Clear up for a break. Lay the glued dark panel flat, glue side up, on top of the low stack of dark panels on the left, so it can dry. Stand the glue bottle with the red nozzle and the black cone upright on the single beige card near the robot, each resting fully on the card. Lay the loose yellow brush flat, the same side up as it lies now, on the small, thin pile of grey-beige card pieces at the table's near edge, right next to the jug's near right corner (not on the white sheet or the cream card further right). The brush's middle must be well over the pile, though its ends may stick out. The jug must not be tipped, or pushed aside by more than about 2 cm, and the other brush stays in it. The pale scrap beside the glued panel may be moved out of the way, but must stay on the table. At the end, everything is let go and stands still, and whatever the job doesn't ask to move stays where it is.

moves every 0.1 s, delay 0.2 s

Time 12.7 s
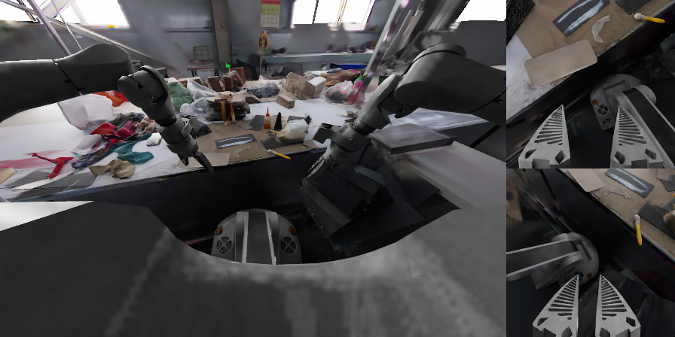C544 R560610346471595515547500588044e629538277 L443611357509598518593499463119e387508286 E500544

B521508494
B521508494
B521508494
B521508494
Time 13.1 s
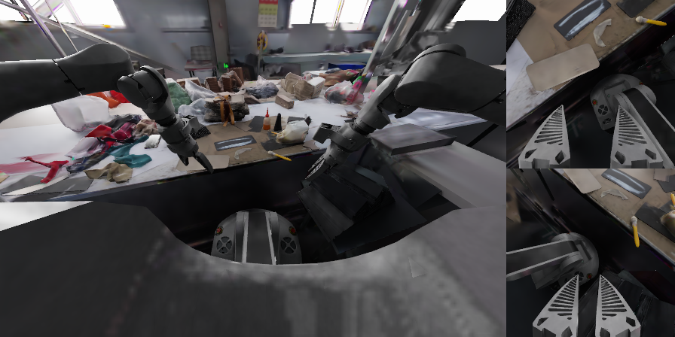C544 R558611351471595515547500588044e627539283 L441612363509598518593499464119e386510291 E500544

B521508494
B521508494
B521508494
B521507494
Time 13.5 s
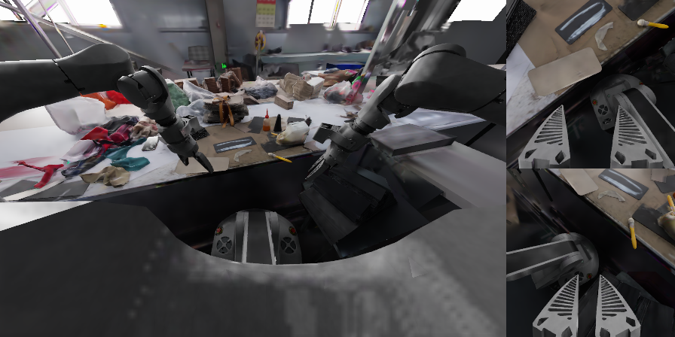C544 R559608351471595515548500588044e628536282 L442609362509598518593499463119e386507291 E500544

B521507494
B521508493
B521508494
B521508494
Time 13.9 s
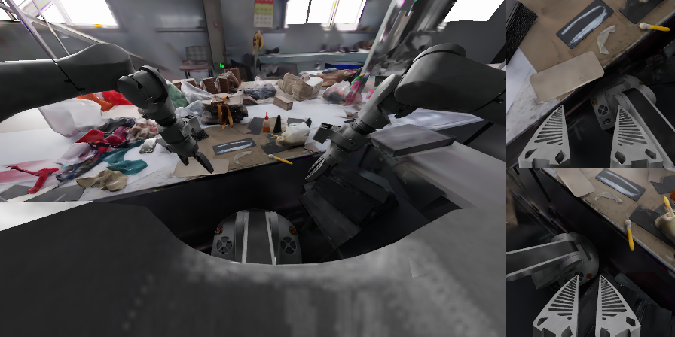C544 R560608350471595515548500588044e628536281 L442609362509598518593499463119e387507291 E500544

B521508494
B521508494
B521508494
B521508493
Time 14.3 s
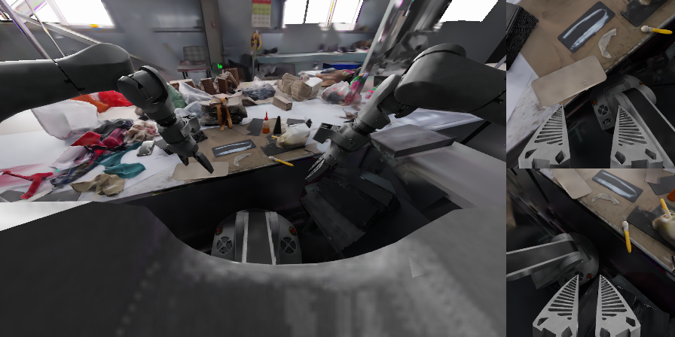C543 R559613349472595515549500587044e628541280 L442614362509598518593499462119e386512292 E500544

B521508493
B521508494
B521508494
B520508494
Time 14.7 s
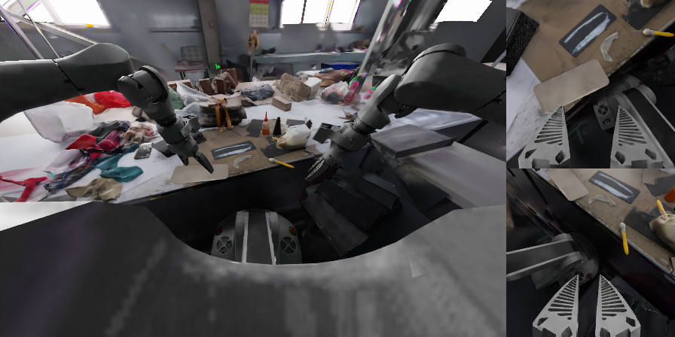C545 R559615353471595515548500588044e628543284 L442616365509598518593499463119e386513294 E500544

B520508494
B520508494
B521508494
B521508494
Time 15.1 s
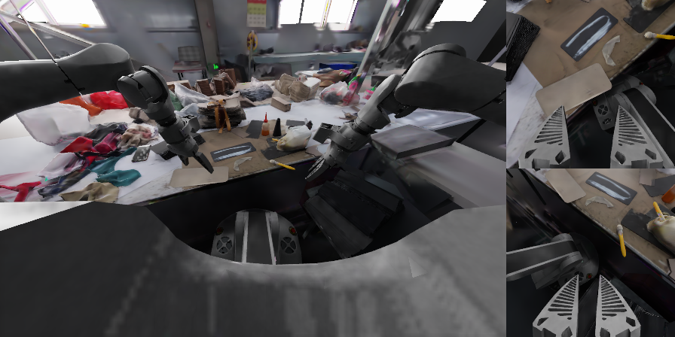C543 R556606350471595515548500588044e624534281 L438607362509598518593499463119e383505292 E500544

B521508494
B521508494
B521508494
B521508494
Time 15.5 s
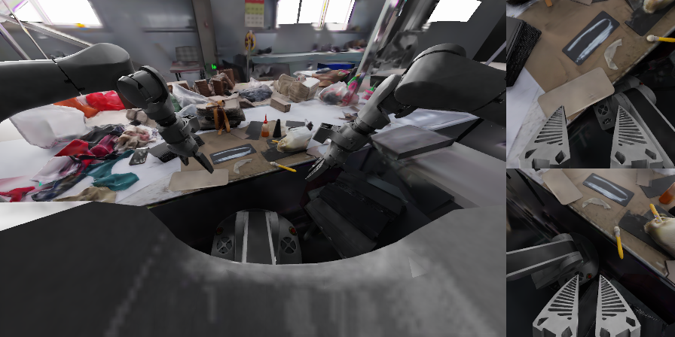C544 R557609350471595515548500588044e626537281 L440610362509598518593499463119e384508291 E500544

B521508494
B521508494
B521508493
B521508493
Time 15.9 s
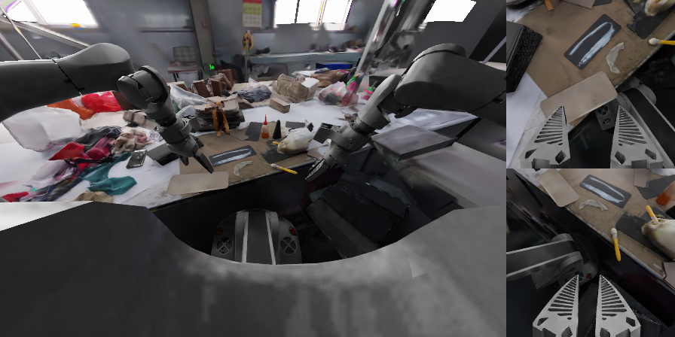C544 R559607349471595515547500588044e628535280 L442608360509598518593499464119e387506289 E500544

B521508494
B521508494
B521508494
B521508494
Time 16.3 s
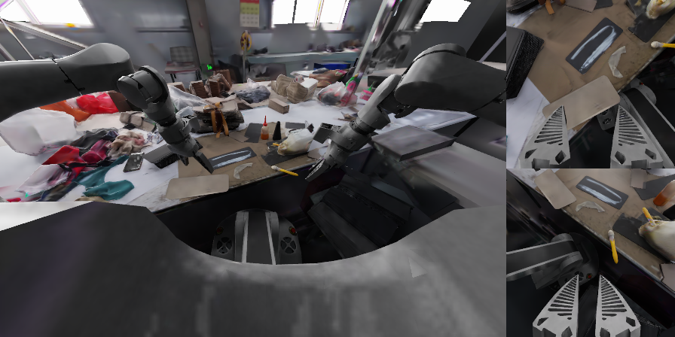C544 R559609352471595515548500588044e628537284 L442610364509598518593499463119e387507293 E500544

B521508494
B520508494
B520508494
B520508494
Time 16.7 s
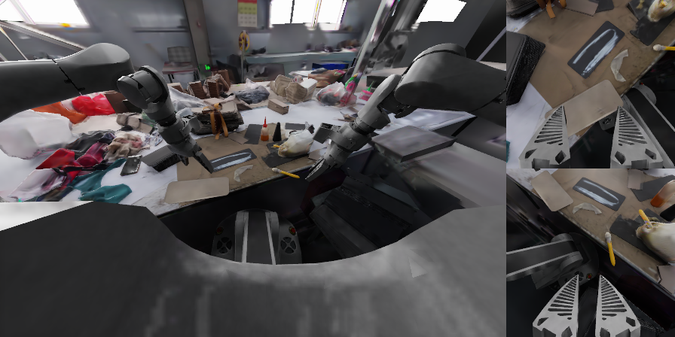C544 R560606351471595515548500588044e629534282 L443607362509598518593499463119e387505291 E500544

B521508494
B521508494
B521508493
B521508494
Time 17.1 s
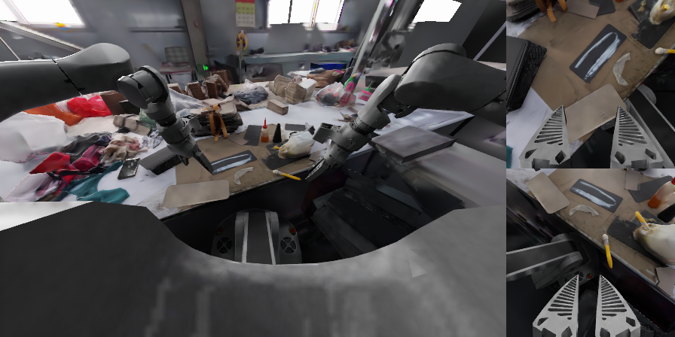C543 R560611348471595515548500588044e628539279 L442612360509598518593499463119e386510290 E500544

B521508494
B521508494
B521508494
B521508493
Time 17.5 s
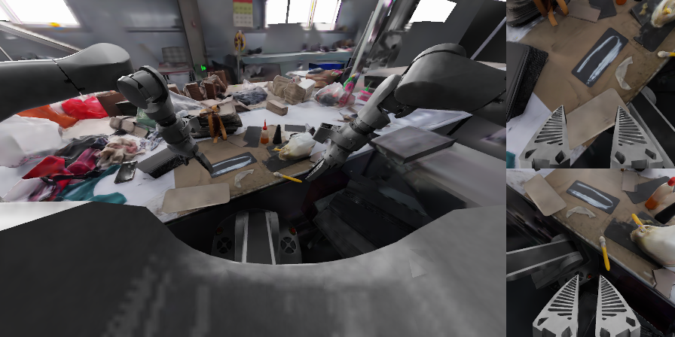C544 R559607351472595516550500587044e627535281 L442608366509598518592499461119e385505296 E500544

B520508493
B520508494
B520509494
B521509494
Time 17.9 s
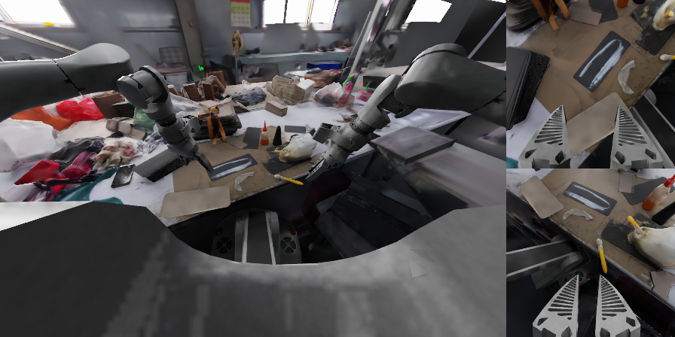C544 R558610353471595515548500588044e626538284 L440611365509598518593499463119e384508294 E500544

B521509494
B521508494
B521508494
B521508494
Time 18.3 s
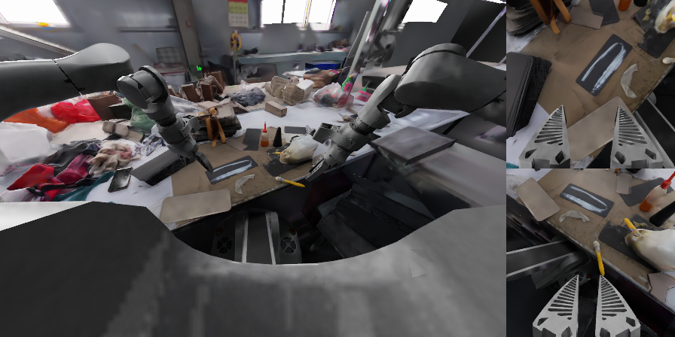C544 R559610352471595515548500588044e628538283 L442611365509598518593499463119e386509294 E500544

B521508494
B521508493
B521508493
B516507495
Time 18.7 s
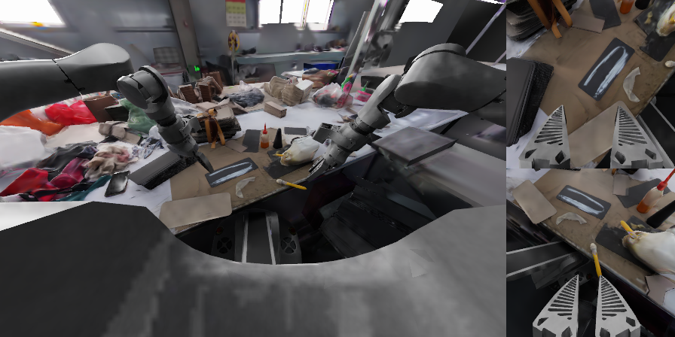C545 R559611350471595515548500588044e627539282 L441612362509598518593499463119e386510291 E500544

B511505497
B506504499
hold
hold
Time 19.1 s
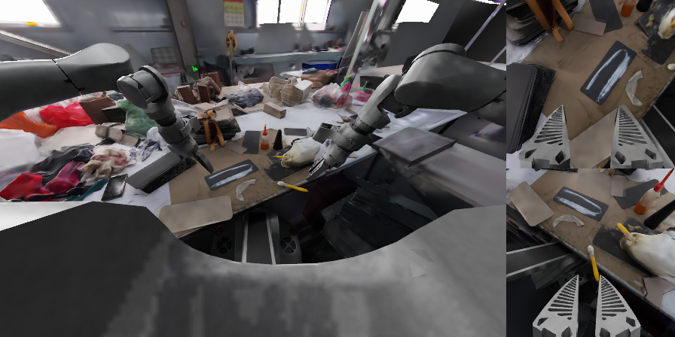C544 R558610350471595515548500588044e626538281 L440611362509598518593499463119e385509291 E500544

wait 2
R493509505499497499500 L506505505499504501500
R487518510499495498500 L512509510498508501500
R477528515499493498500 L521515516497514502500
R471534519499491498500 L527519520496518502500e532495541
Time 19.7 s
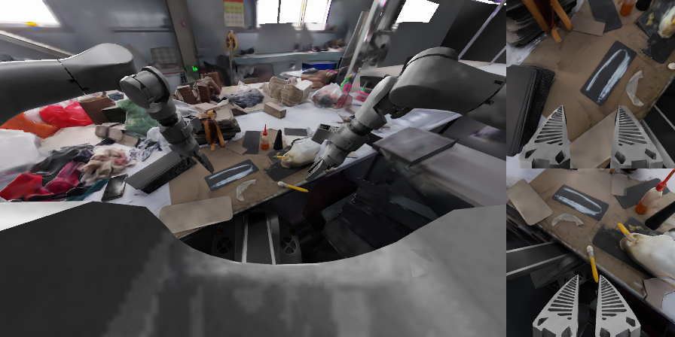C544 R557612351472595514546500589044e625540283 L442612363509598517592499460119e387509294 E500544

R469535519498490498500 L535525522495522502500e545481546
R470531519499491498500 L537519530496525503500
R477522516500493498500 L541519535496527503500e565481547
R482517510499495499500e487498517 L544523535494530504500e578484547
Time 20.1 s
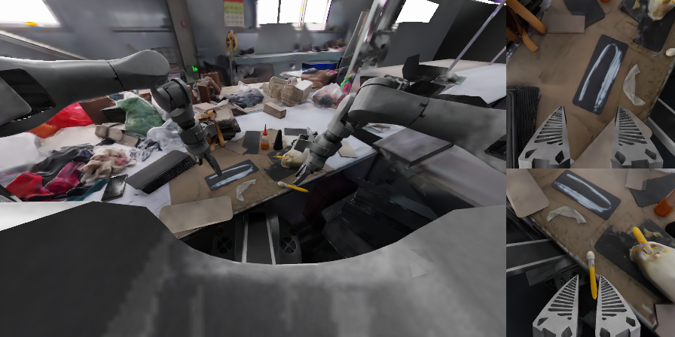C544 R548626358475596509536501593044e617546293 L450621370509599510580498441119e398508307 E500544

R491508506e494494510 L543528532495526504500e579491541
R497498506 L542531529496523504500e578498535
R500499502 L534526521498516503500e560503524
R500502499 L525517511500507500500
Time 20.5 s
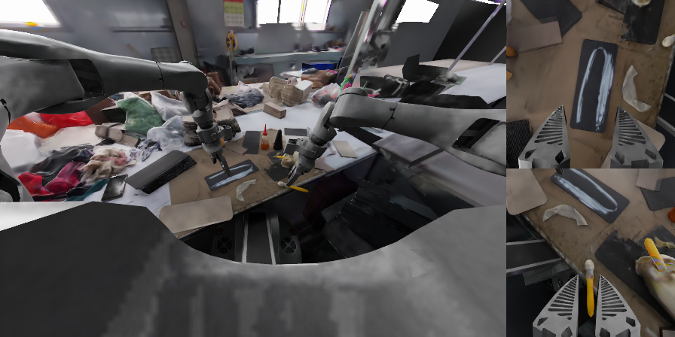C544 R542632361476597507530501595044e612546299 L461630379507600502563497422119e417504319 E500544

R500502499 L510509504
R500502499 L503505500
hold
hold
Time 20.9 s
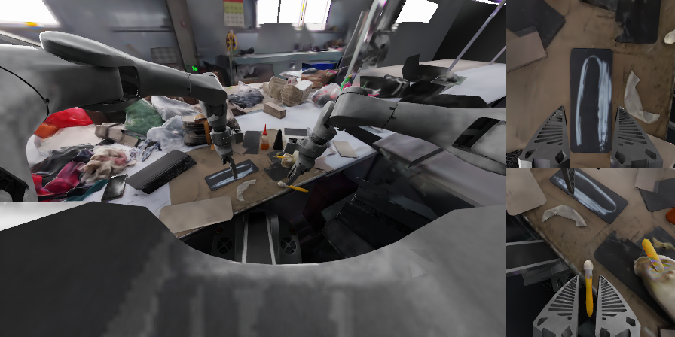C544 R542632362476597507530501595044e612546299 L468636383506600500555497416119e431506325 E500544

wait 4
R497508500500498500500 L500509500
R494515500500496500500 L500517500
R494516501500496500500 L500517500
R495516500 L500513500
R497513500500498500500 L500506501
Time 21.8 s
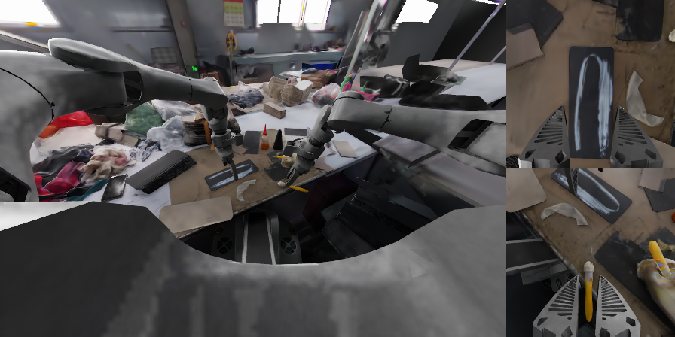C544 R541635362475597506527501596044e612547300 L469640383507600500555496416119e431508325 E500544

R498510499 L499502500e507495501
R499507499 L499500501500500500494e507493501
R500506500 L500499502500499500494
R501505500500500500494e501495502 L501500500500499500488
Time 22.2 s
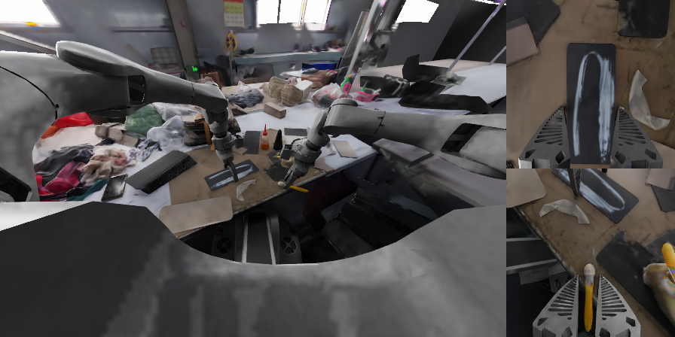C544 R540639362475597506525501597044e611548300 L468643383506600500554497416117e433509326 E500544

R501503500500500500494e502494502 L501500499500500500488
R500500500500500500488 L500500500500500500488 B500500500
R500500500500500500488 L500500500500500500488
R500499501500500500488 L500500500500500500494
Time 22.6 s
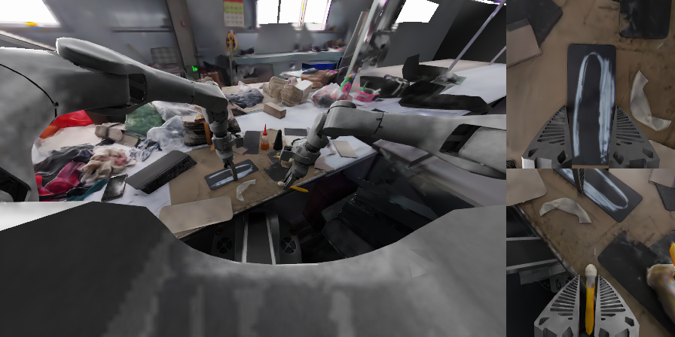C544 R539641361475597505524501597035e611549300 L469642384506600501555497416107e433508326 E500544

R500499501500500500488 L500500500500500500494
R500499501500500500488 L500500500500500500494
R501499502501500500488 L500500500500500500504
R501499502501500500494
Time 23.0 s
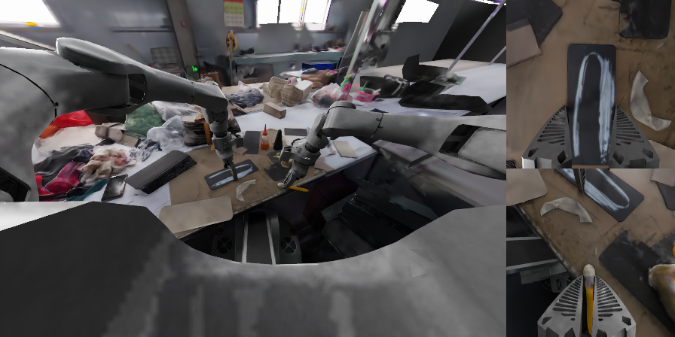C544 R539641361475597505524502597023e611549300 L469642384506600501555497416107e433508326 E500544

R501499501500500500494
R500500501500500500494
R500500501500500500504
hold
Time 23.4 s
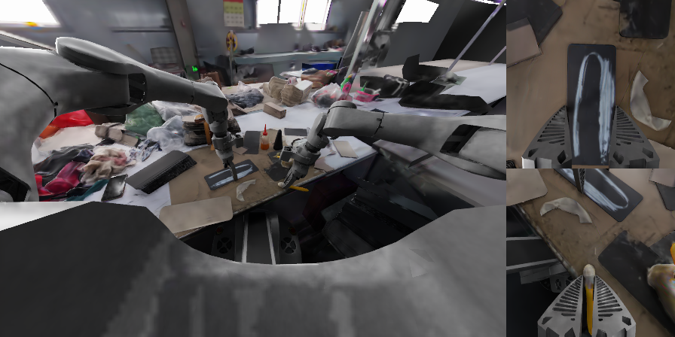C544 R539641361475597505524501597023e611549300 L468642384506600501555497416107e433507326 E500544

hold
R500495501 L500489500
R500489502 L499478500
R500481509 L497468500
R502477514 L497462500
R503480515 L498467500
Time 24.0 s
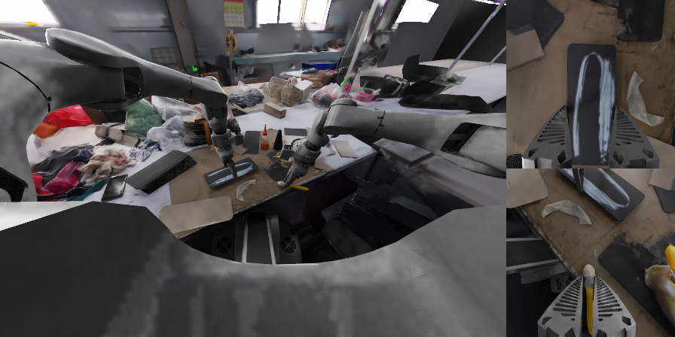C544 R539638362474597505524501597023e611548300 L468637384506600501555497416107e432504325 E500544

R503484512 L498474501
R502492506 L499487500e503487497
R501497502 L499495500e504492499
R500501498 L501497503
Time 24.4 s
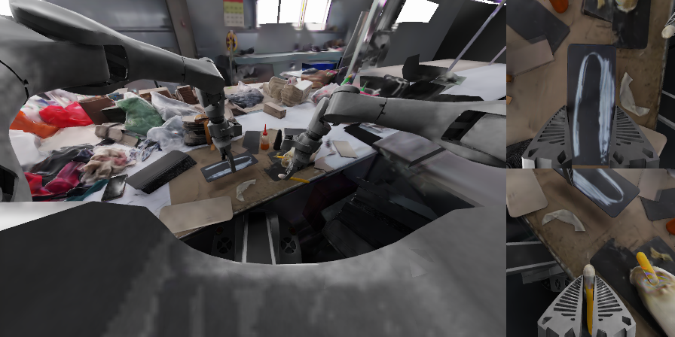C544 R539630367474597505524501597023e610544303 L467627383506600500555497416107e431498323 E500544

R501502498 L501498503
R501502498
R501502498
hold
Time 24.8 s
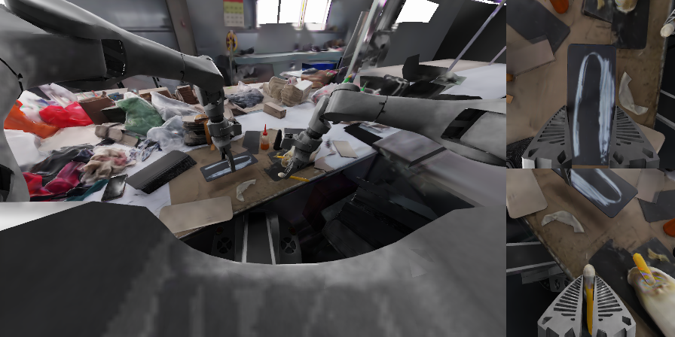C544 R539630367474597506524501597023e609543304 L467626383506600501555497416107e431496323 E500544

hold
R512500505500502500500 L488499500500498500500
R524500511500504500500 L476499500500497500500
R540499519500507500500 L458499499500495500500
R550499523501509500500 L448497500500493500500
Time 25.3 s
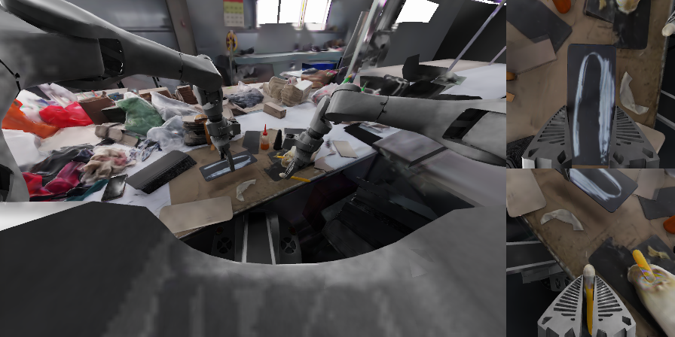C544 R542630368475597505526501597023e610543303 L465625383506600501556497417107e429495322 E500544

R559498527501510499500 L439496500500491500500
R563499528500510499500 L435496500500491500500
R564498529501509500500 L433496499500491500500
R564499528501509500500 L434496500500491500500
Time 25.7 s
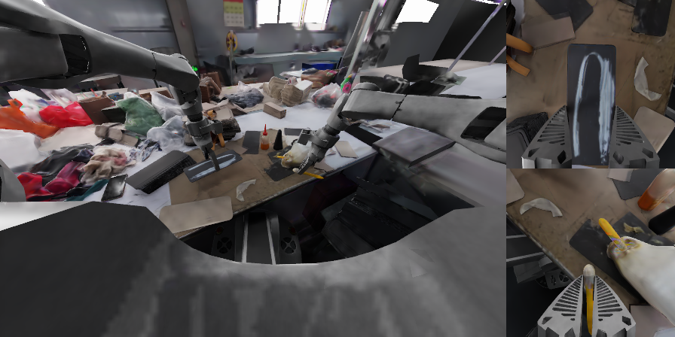C544 R562630377476597508537501593023e614541299 L444625383506600501564497423107e419494318 E500544

R565500527500509500500 L433496501500490500500
R564499527500509500500 L433495501501490500500
R555500530501513500500 L433495501501491500500
R546501531501517500500 L433496501500491500500
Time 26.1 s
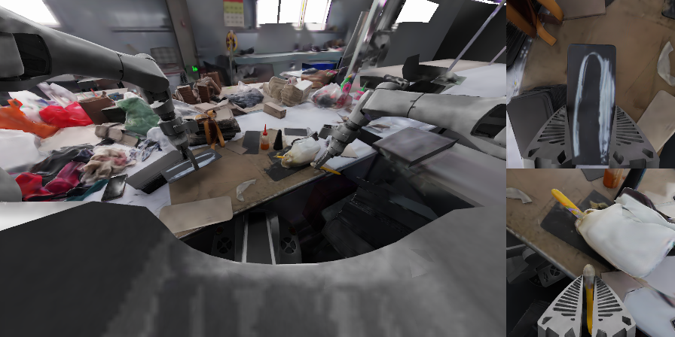C544 R588630388478597511549501587023e615540299 L417624382506600501573497432107e410494313 E500544

R519502530500522500500 L433496501500490500500
R495502529500525500500 L433497500501490500500e491514498
R484504524499525500500 L438500499500492500500e494518501
R486507520498524500500 L444503497499492500500
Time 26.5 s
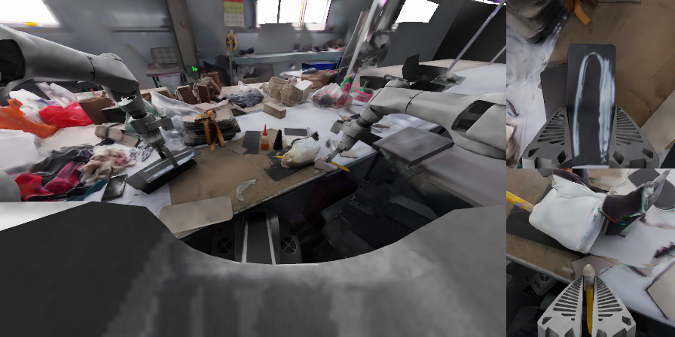C544 R602630400482597518570500571023e608541306 L391621383506600502581497441107e405496311 E500544

R489512513499517500500 L465515496499495500500
R490517507499510500500 L484524498
R495519501499504500500 L497523498
R496516500 L500518498
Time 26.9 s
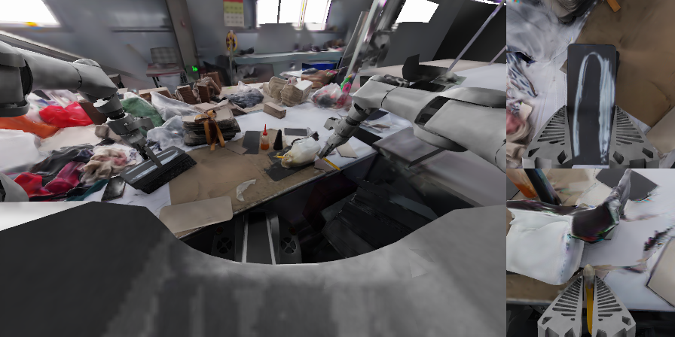C544 R598633408489597521587500549023e597542314 L373623383506600503586497449107e405503312 E500544

R497509500500500501514 L501510499500499500514
R497504501500500501514 L501505500500499500514
R497501501500500501510 L501502500500500500510
R497501501 L501502499
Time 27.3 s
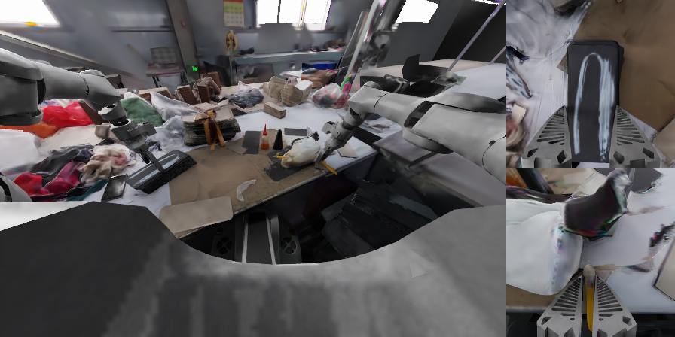C544 R598637408489597520589500547030e593544315 L373629382505600503586497449114e406507314 E500544

R498500501
hold
hold
hold
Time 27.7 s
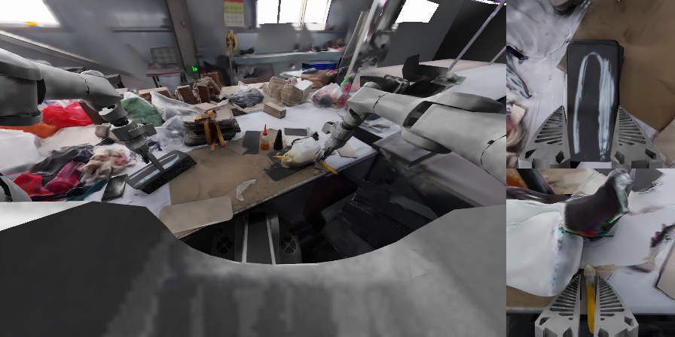C544 R597638408489597520589500547035e594544315 L373629382505600503586497449119e405506313 E500544

hold
R501488498 L500489500
R503475495 L500478499
R506457490503502501500 L501466493501504500500
R507446486505503503500 L504459487502507500500
R512440480508504503500 L507459484503510499500
R512438477509504503500 L508463482504512499500
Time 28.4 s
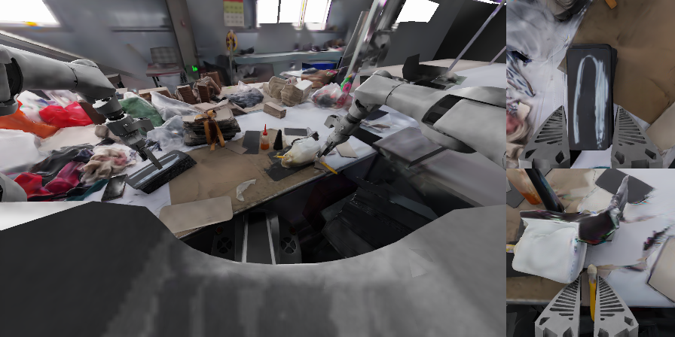C544 R596625406486596523588501547035e602541311 L374621380506600503584496446119e401500308 E500544

R495449482510505503540 L508473484504510499500
R476455494512507504540 L508479490504507498500
R455466512512508504525e508497492 L503488495502504499500
R441480520511508503507e495508503 L500495499
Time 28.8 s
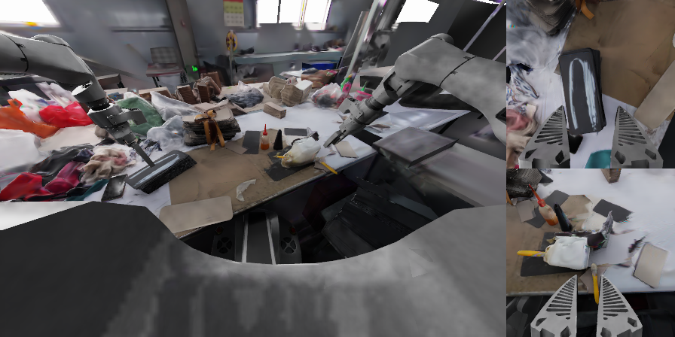C544 R594604401482591537591501542061e616536299 L377609373507600506576498435119e392490295 E500544

R429492526510508503500
R421496530510508503500e481518516 L499501498
R418501529510508503500 L499501498
R422502528509507503500 L498501499e504495503
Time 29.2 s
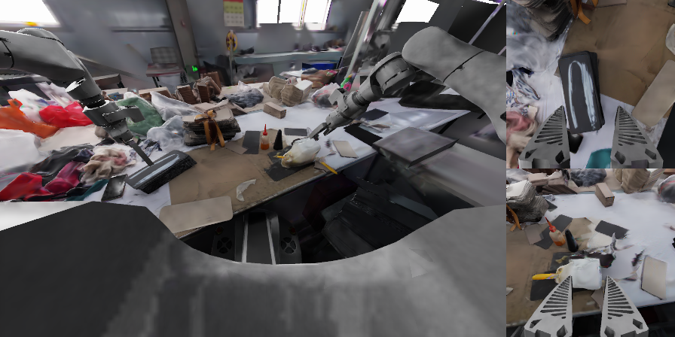C544 R576596409483584551594499534076e615537300 L378606372508599507574498433119e390489291 E500544

R428505524507505503500 Le504495503
R431505524507505503500 L499496505
R432513523507504503500
R435522523506503502500 L498502498
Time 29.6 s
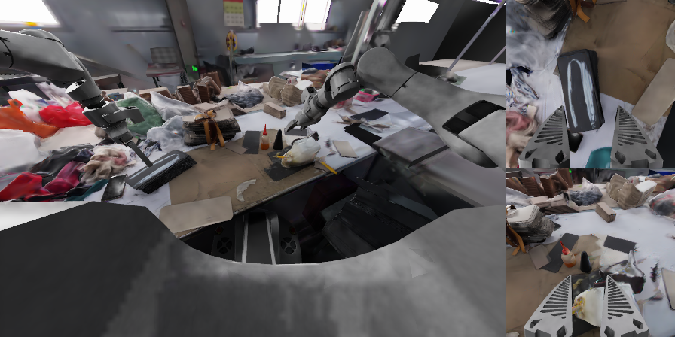C544 R548595421486576563597499523076e605545307 L378607372508599507574498432119e391488292 E500544

R447532518503502501500 L499502498
R457536515
R472532510e478508506
R481525506
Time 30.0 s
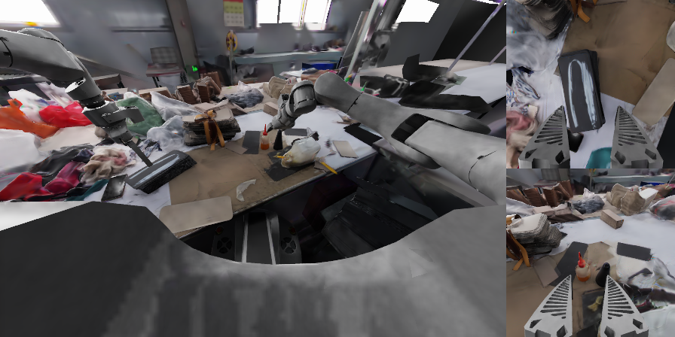C544 R526603430487571569598499519076e591553313 L377607372508599507574499433119e391488292 E500544

R492510505
R496503502 Le503496502
Le503496502
L499497503
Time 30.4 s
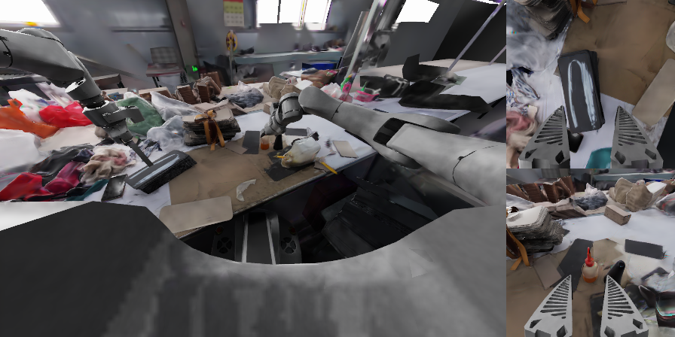C544 R519611433487571569598500519076e585555314 L377607371508599506574498433119e391488292 E500544

hold
hold
hold
hold
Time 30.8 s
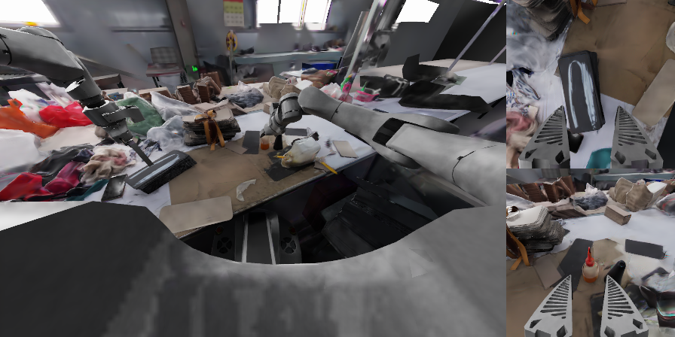C544 R519611433487571569598500519076e584555314 L377606372508599507574499433119e392487292 E500544

hold
hold
hold
R499508507
